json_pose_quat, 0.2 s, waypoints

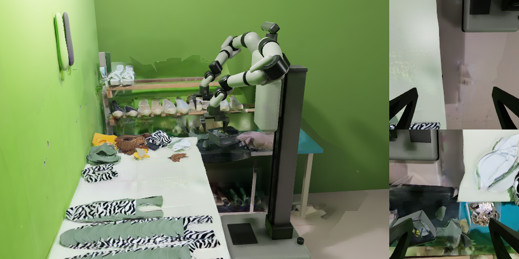R 349 -182 236, 2 -1 -100, 100 2 2, 89. L 339 187 225, -3 0 -100, -100 -2 3, 89. Base. Camera 588 1769 818, -9 -94 -34, -100 9 0
{"right": {"position": [0.349, -0.182, 0.236], "rotation": [0.009, 0.700, 0.714, 0.004], "gripper": 0.089}, "left": {"position": [0.339, 0.187, 0.225], "rotation": [0.011, 0.713, -0.701, -0.012], "gripper": 0.089}, "base": [0.000, 0.000, 0.000]}

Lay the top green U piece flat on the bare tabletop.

{"base": [0.009, 0.005, 0.000]}
